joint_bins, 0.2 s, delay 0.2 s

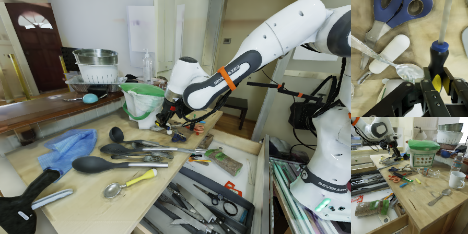R joints 16 19 -20 -113 -3 152 22, 692 -51 83, 34 -14 -93, 37 93 -1, 22. Camera 473 542 440, 22 -87 -44, -96 -27 5

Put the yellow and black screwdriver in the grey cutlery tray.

128 128 128 128 128 128 128 1
